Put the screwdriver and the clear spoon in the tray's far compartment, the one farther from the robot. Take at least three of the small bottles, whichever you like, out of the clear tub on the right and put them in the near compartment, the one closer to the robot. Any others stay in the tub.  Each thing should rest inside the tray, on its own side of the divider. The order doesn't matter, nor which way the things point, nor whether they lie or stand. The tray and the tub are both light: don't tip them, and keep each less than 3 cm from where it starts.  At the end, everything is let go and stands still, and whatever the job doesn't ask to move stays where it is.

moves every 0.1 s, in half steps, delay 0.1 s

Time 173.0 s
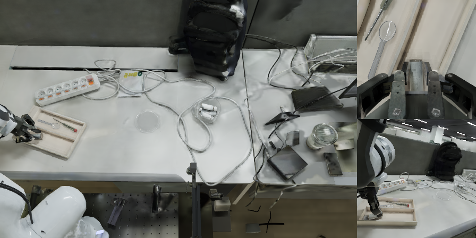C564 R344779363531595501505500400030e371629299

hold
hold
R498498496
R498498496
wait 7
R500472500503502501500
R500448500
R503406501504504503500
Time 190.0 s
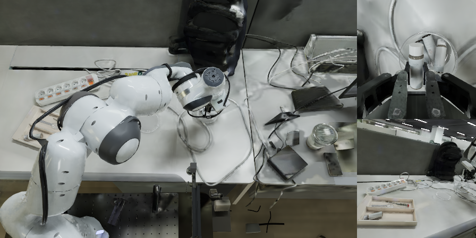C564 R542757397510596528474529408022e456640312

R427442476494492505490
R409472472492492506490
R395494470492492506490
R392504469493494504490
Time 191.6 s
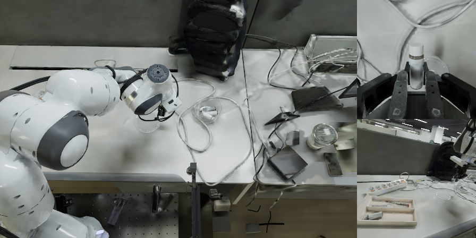C564 R489751385502598519486519403022e432617300

R414496481497494499490
R414496481497494499490
R412496482497494499490
R415494483
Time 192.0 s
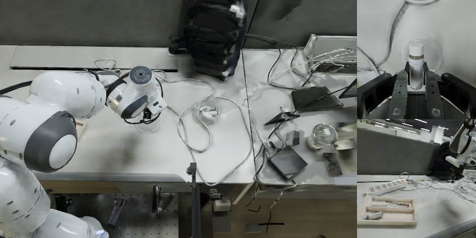C564 R474753382501599516489516402022e427614297

R413496484500494500490
R413496484500494500490
R414496485500494500490
R412496486500494500490
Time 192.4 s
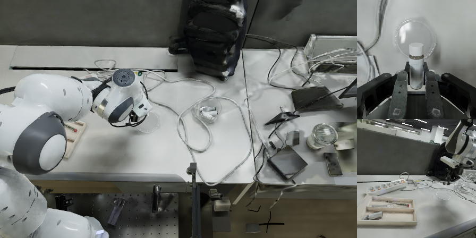C564 R462754379500599514491514401022e424612294

R409496488500494500490
R410496490498494501490
R411496492
R412496491500494500490
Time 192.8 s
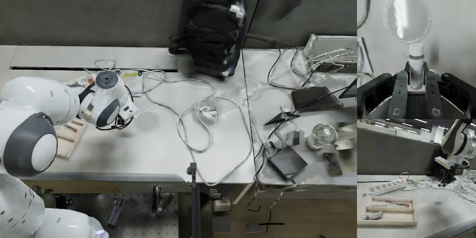C564 R448755376499599512494512401022e420610291

R412496491500494500490
R411496492500494500490
R409496492498494501490
R409496492
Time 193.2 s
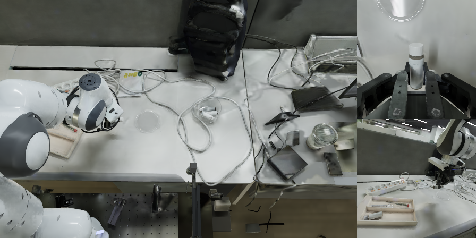C564 R434756373499599510497510401022e417609289

R410498494500494500490
R410498494500494500490
R410498494498494501490
R410498494499494503490
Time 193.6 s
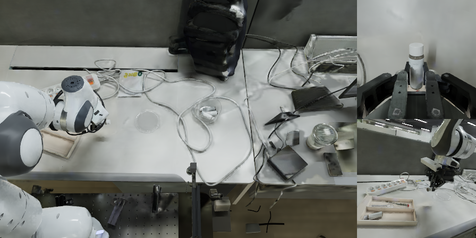C564 R420758370499600508501508400022e414608288

R408498495499494503490
R407498493498494501490
R407498493
R405498494498494501490
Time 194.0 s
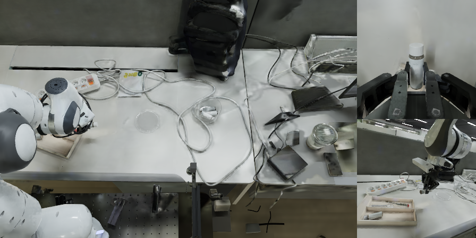C564 R405759367498600506504506400022e410608287

R405500494499494503490
R406500496499494503490
R408502495496494502490
R406504496496494502490
